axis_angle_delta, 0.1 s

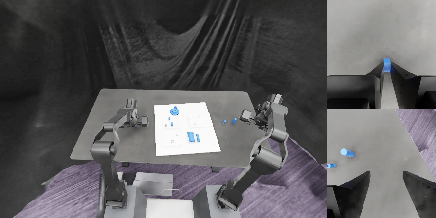R 358 -485 120, 28 -19 -94, -55 -84 0, 50. L 427 227 28, 34 2 -94, 7 -100 0, 7. Camera -90 22 844, 62 2 -78, 0 -100 -2

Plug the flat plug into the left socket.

right position: 0.0 0.0 0.0; rotation: -0.18 0.62 -0.76 0.1; gripper: 5.0
left position: 0.0 0.0 0.6; rotation: 0.02 0.48 -0.88 0.3; gripper: 0.0
